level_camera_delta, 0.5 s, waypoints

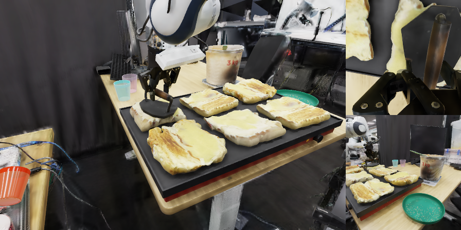R -50 253 597, -10 98 19, -80 4 -60, 49. Camera 382, -1 48 88, 100 2 0

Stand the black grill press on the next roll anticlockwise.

R493496500498501503451
